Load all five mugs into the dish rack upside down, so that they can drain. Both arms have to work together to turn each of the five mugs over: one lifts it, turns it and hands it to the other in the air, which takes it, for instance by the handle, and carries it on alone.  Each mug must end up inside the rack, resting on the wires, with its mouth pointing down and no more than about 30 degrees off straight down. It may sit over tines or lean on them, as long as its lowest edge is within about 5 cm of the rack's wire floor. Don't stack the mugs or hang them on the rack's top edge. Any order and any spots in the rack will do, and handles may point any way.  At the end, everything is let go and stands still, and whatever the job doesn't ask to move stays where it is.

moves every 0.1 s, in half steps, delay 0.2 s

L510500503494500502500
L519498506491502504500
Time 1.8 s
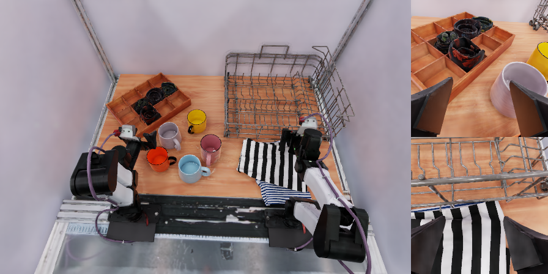C558 R593708374516549586599493486087 L435702385519498598597488481086

L543494515479502508460
L565490527469504515460
L576496536462502516467
L572516534456498518494
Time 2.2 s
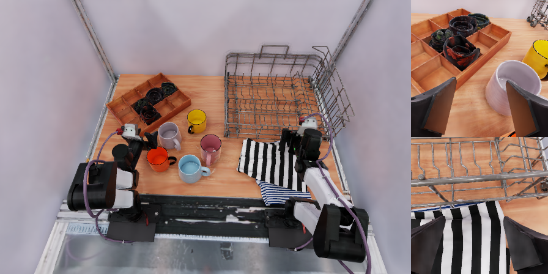C558 R593708374516549586599493486087 L441699386523502597597489478047

L566538528450494520500
L539538519460492517500
L541520519467492517500
L549500523473494515500
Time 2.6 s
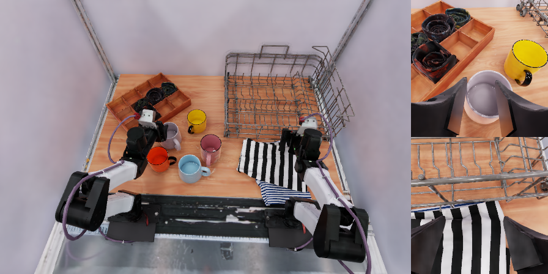C558 R593708374516549586599493486087 L455700391526522594596492475043

L572488534475496513500
L563484528480498510500
L558488524480496510500
L559490523477494509500
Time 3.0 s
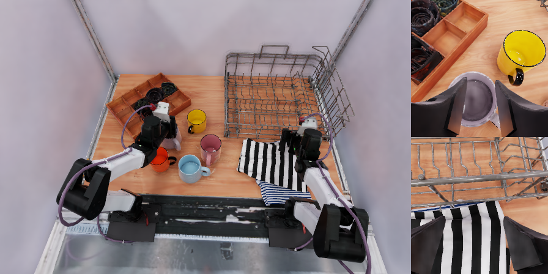C558 R593708374516549586599493486087 L466700394525536590597496475043

L579484529474498509500
L565484524480498507500
L560490520479496508500
L560496518474496509500
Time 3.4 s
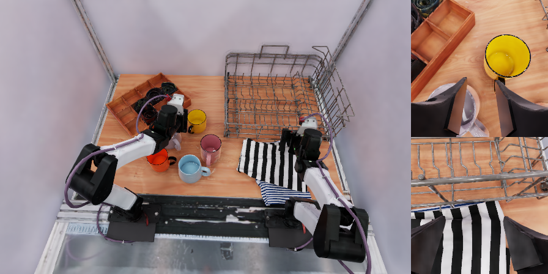C558 R593708374516549586599493486087 L477699398524547585597498474043

L574494523473498510500
L556492516480498507500
L543500508479498508500
L532506503477498509500
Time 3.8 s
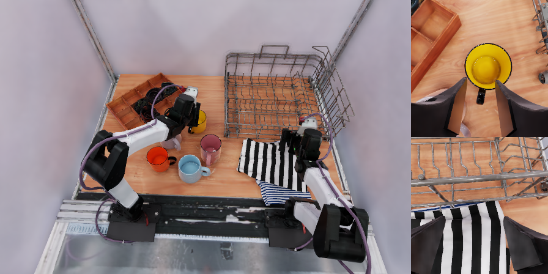C558 R593708374516549586599493486087 L487699402522557579596500473043

L537502510479498508500
L538502507482500506500
L527502500486500505500
L523500501486500505500
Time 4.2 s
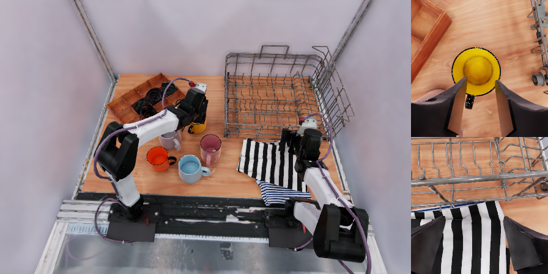C558 R593708374516549586599493486087 L492702404519566573596502473043

L523496501487500502500
L525494504487500502500
L527496503487502502500
L524498499488502501500
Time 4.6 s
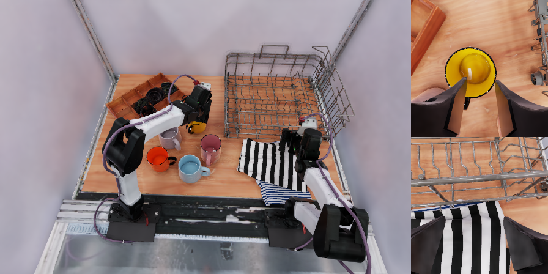C558 R593708374516549586599493486087 L494703404516571568596503474043

L522498496490502500500
L516498495492502499500
L515492497
L516488498
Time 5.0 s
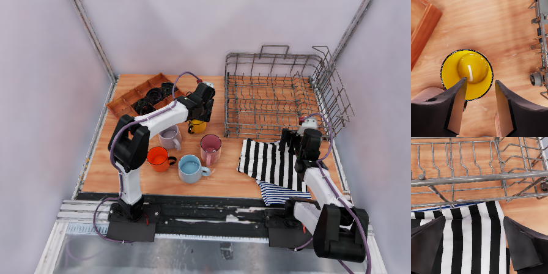C558 R593708374516549586599493486087 L495705404514576564596504473043

L516486501
L517484503
L517482503
L515484504
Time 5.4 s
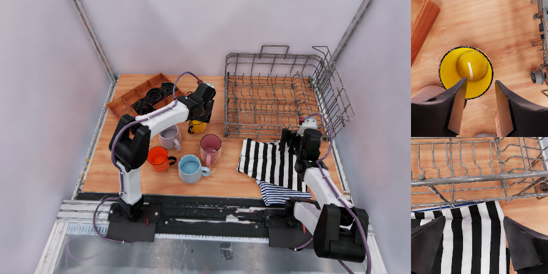C558 R593708374516549586599493486087 L495706404514577563596504473043

L510492500
L504500499
hold
hold
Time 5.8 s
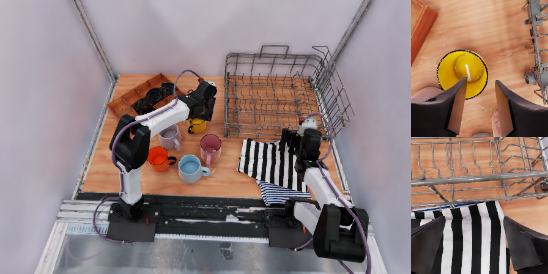C558 R593708374516549586599493486087 L497703404516576563596502472043

hold
hold
hold
L502504503
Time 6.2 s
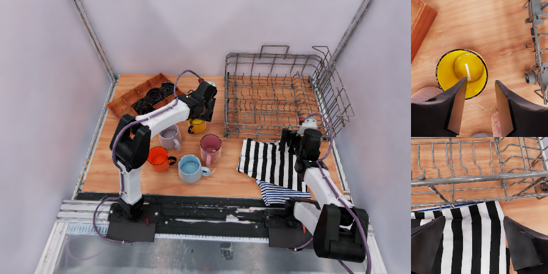C558 R593708374516549586599493486087 L497704404516576563596502472043

L506508505
L516524511503500500500
L521534515
L519528516
L515526517506500498500
L509520516508498497500
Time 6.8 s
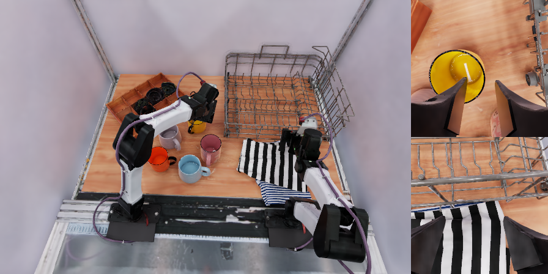C558 R593708374516549586599493486087 L499709404516578561596503471043

L506522515508498497500
L503526510506498498500
L498532504
L496536501
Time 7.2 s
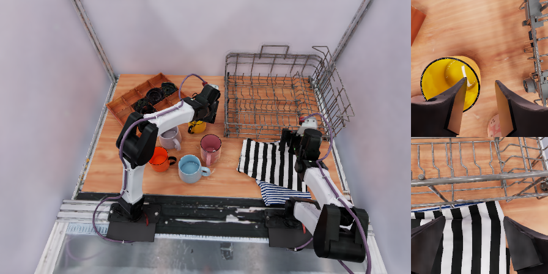C558 R593708374516549586599493486087 L501710407518575563596502471043

L494534499
L493530500
L494528499
L493524500
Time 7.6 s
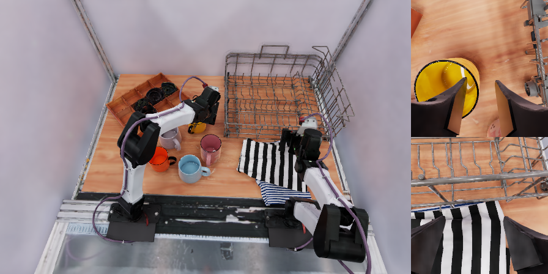C558 R593708374516549586599493486087 L501714407518575563596502471043

L494522499
L492520499
L492518499
L490518497
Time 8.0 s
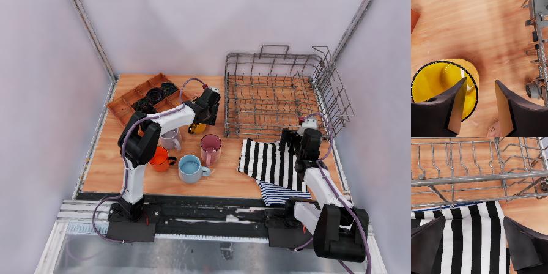C558 R593708374516549586599493486087 L501714407518575564596502471043

L490518497
L492516499
L496506501501498502460
L498500504501498502460
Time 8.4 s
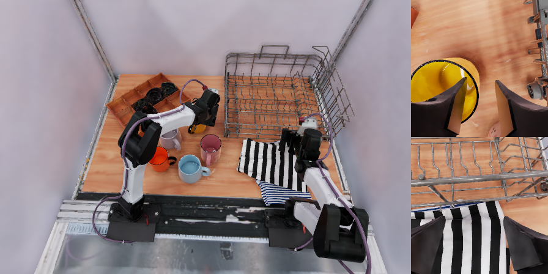C558 R593708374516549586599493486087 L501717406517576563596502471043

L497498502501500502472
L499502498500500500494
L500502497500500500494
L502502499500500500494
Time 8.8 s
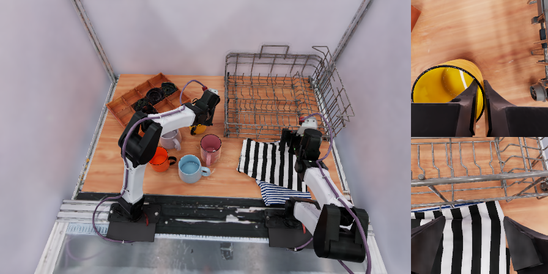C558 R593708374516549586599493486087 L500717407516575564596503472008

L499502498
L499502498
L500502497
L502502499
R494496499501498504500 L500490500
R490494497502496509500 L500480500
R478484494501490519462 L499450498
R465474493503486528462 L500420497499500496494
R470470497503490525474 L499420498
R463462497506488525500 L504392502504500485493
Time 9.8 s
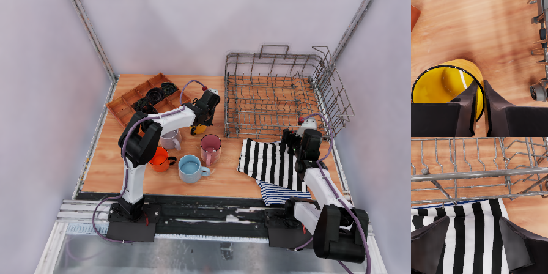C558 R591709372510551585599498489050 L500717406515576563596504472008

R456460495505488526500 L506362508508500474494
R451458491503488528500 L506342508511498467494
R464462495504492522500 L508348514515498469494
R461462494504490522500 L503340515517496465493
